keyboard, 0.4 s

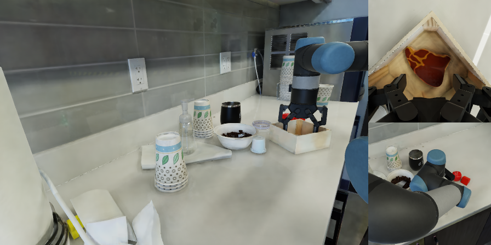R 378 284 668, 0 100 0, 90 0 -43, 75. Camera 328, -2 31 95, 100 7 0

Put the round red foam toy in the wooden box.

> r25
